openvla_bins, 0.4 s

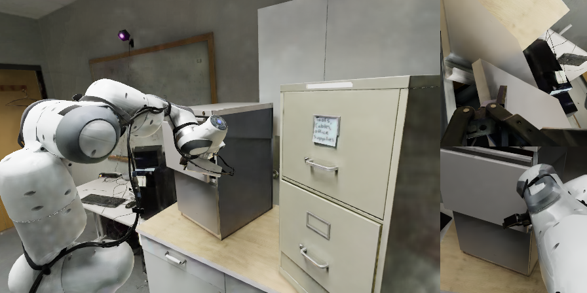R -120 111 1040, -34 57 75, -94 -24 -24, 83. Camera 760, -5 -97 -24

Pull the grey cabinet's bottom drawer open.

131 157 125 126 112 125 255
